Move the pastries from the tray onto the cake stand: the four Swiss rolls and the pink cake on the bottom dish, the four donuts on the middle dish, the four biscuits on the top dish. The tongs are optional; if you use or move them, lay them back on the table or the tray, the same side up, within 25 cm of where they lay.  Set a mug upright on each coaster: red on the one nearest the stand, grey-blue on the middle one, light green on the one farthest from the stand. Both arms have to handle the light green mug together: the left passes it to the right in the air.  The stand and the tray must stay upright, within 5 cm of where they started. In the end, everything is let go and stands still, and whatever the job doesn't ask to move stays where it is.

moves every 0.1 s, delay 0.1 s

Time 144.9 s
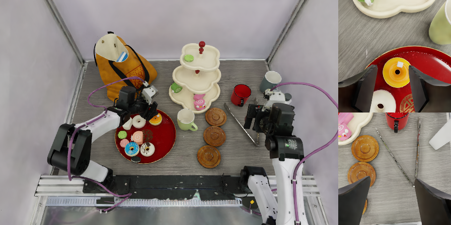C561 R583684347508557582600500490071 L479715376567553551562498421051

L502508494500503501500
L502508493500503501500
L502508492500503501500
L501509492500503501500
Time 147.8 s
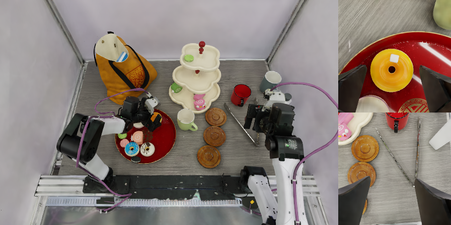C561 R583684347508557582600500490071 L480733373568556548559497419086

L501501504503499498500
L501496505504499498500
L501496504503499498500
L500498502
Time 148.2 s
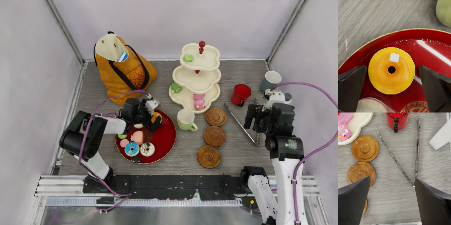C561 R583684347508557582600500490071 L480734374568555548559498419086

hold
hold
hold
hold
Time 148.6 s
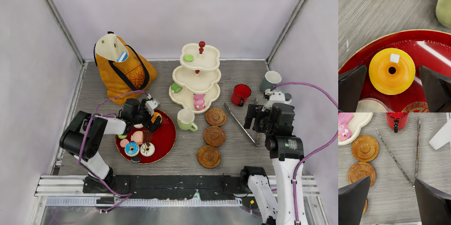C561 R583684347508557582600500490071 L480733374569554549559499419086

hold
hold
hold
hold
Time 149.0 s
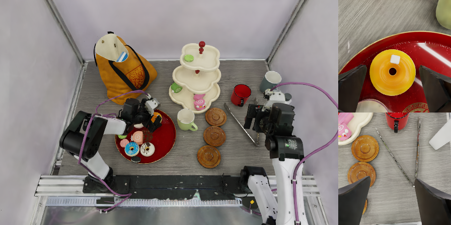C561 R583684347508557582600500490071 L480733374569553550559499419086

L500501500499500500461
L500500500500500500461
L500500500500500500471
L500499500500500500487
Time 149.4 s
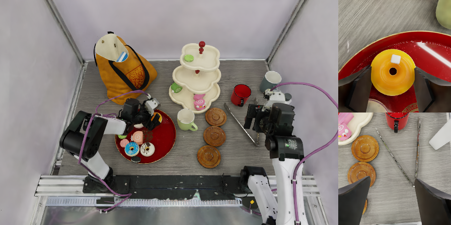C561 R583684347508557582600500490071 L480733374569553550559499419061

L499499500500500500487
L499499500500500500487
L499489498499500501490
L499479496498500501490
L497464492495500502490
L496449492493500503490
L505435508498504499490
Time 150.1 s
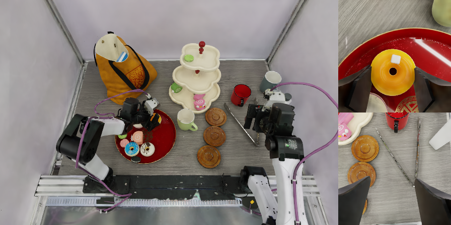C561 R583684347508557582600500490071 L479727372568556547559496419061

L513432519503507495490
L525436535506513489490
L531439546509516485490
L535441560511517482490
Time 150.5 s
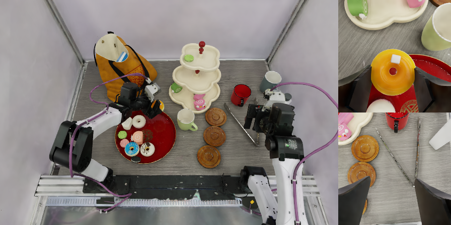C561 R583684347508557582600500490071 L486706382576546545553496415061

L535441566512516481490
L533445564512516480490
L532447562512516480490
L526458553510514484490
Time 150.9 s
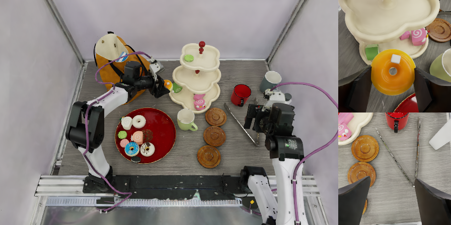C561 R583684347508557582600500490071 L496695404589528537540495408061

L521467545507511487490
L512477536506506492490
L505483531506501496490
L500486521505499498490
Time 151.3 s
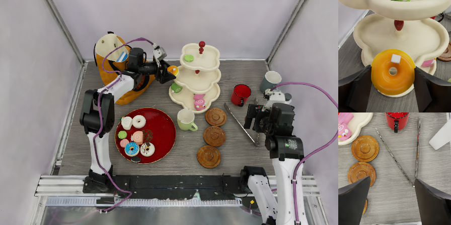C561 R583684347508557582600500490071 L502691416593518531532496405061

L498487514504499499490
L497488508503499499490
L497489507503499499490
L496491506
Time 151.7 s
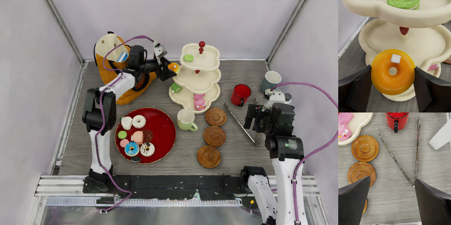C561 R583684347508557582600500490071 L503690418594517531532497405061

L496491506
L497491506
L498493504
L500497501
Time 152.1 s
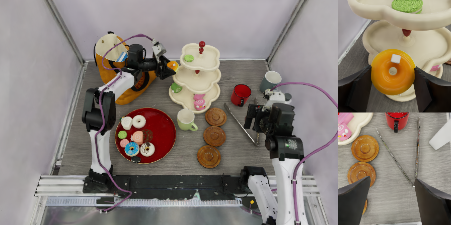C561 R583684347508557582600500490071 L502688420593516532533498406061

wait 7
L501502500
hold
hold
hold
hold
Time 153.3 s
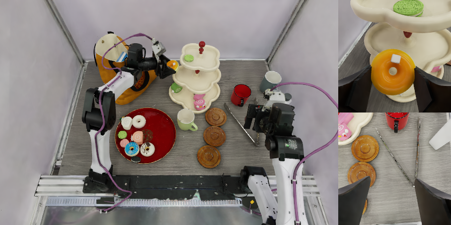C561 R583684347508557582600500490071 L502687420593516532533499406061

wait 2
L510505504
L520510509
L530513514499499500490
L538512516
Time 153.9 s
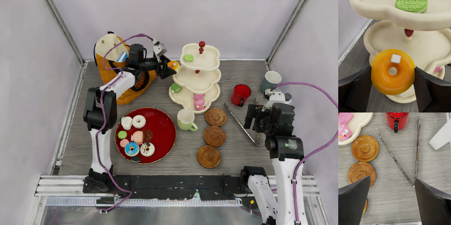C561 R583684347508557582600500490071 L504691422594516531532497405061

L534508513
L526505512503497499490
L514509509503497500490
L508512509502497500490
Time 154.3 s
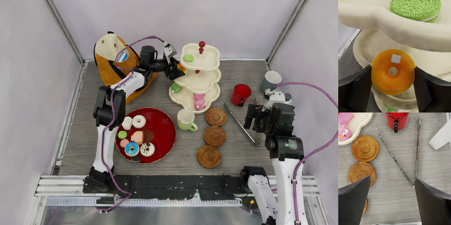C561 R583684347508557582600500490071 L514697423594517530531496405061

L505505508503497500490
L504500506503497500490
L503499505502497501490
L503499504501497501490
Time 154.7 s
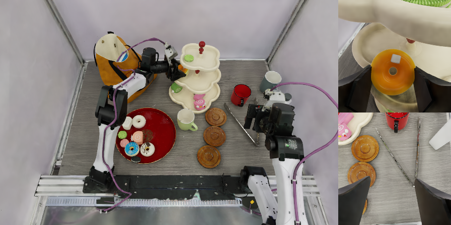C561 R583684347508557582600500490071 L515698424594516530531497405061

L503500504
L503500504
L502499503
L502499502
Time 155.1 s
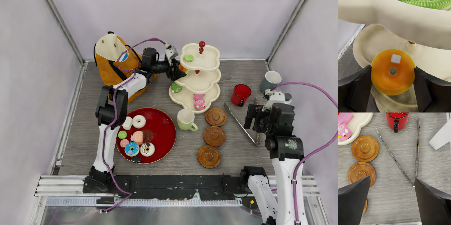C561 R583684347508557582600500490071 L515698425593516532533497405060

hold
hold
hold
hold
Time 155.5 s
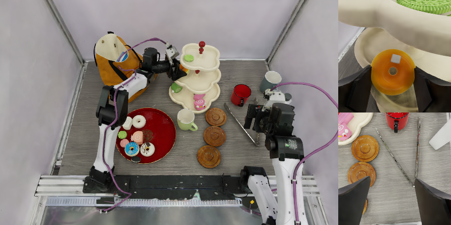C561 R583684347508557582600500490071 L515698425593516533534498406060

hold
L499500499500501500524
L499500499500501500524
L499500499500501500520
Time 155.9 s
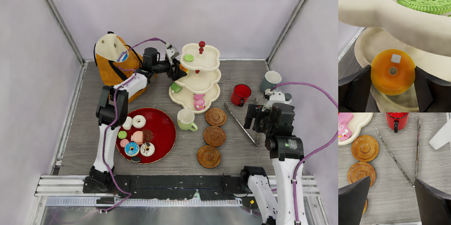C561 R583684347508557582600500490071 L515698425593517533534498406082

hold
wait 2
L490496496
L480493492
L472491488502496497500
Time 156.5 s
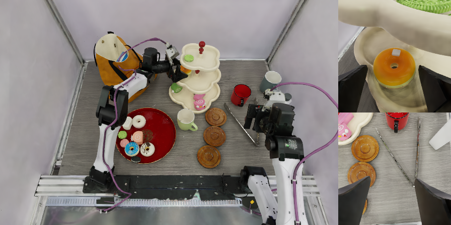C561 R583684347508557582600500490071 L515699425593517532533497406083

L464487486504491495500
L466488485503488494500
L474493489503487495500
L485494495502490496500
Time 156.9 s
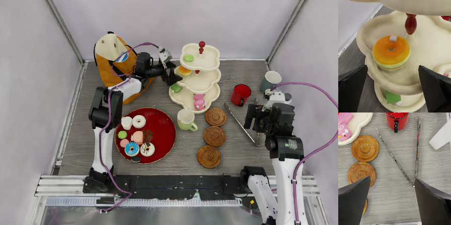C561 R583684347508557582600500490071 L507698420592512538539499408083

L490496498500493497500
L493496499499495498500
L493496498499496499500
L493496498499496499500
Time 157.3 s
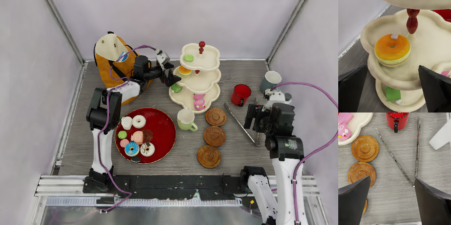C561 R583684347508557582600500490071 L506698420591510541541499409083

L493496498499497499500
L494497498
L495497499
L497496500
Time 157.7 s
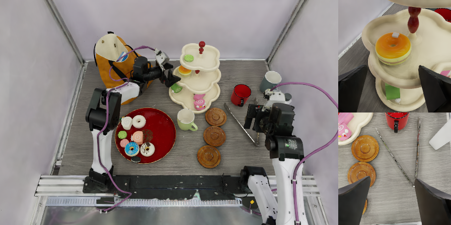C561 R583684347508557582600500490071 L505698420590510543544498410083

L498496500
L499496500
L500497500
L500497500
L500497500
L501497500
L501497500
L500497500
L500498500
L501498500
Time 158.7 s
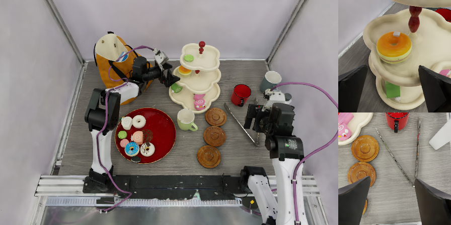C561 R583684347508557582600500490071 L504697420589510544544497410083

hold
hold
hold
L503500501500500500460
L504500502501500500460
